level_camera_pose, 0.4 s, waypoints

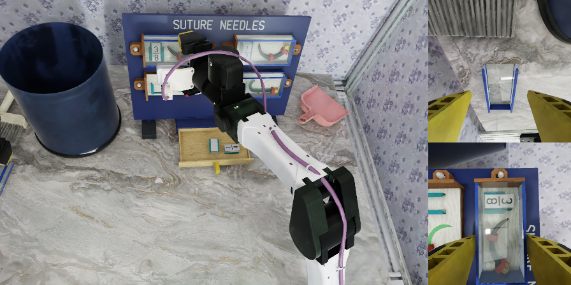R -12 576 581, -53 20 82, -2 -97 23, 70. L -474 769 381, 0 100 -2, 100 -1 -8, 85. Camera 841, 9 85 51, 99 -11 0
R497644395447520582498403523070 L381692345500600498600499492085

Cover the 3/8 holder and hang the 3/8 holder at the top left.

R497645396446522582498403524057
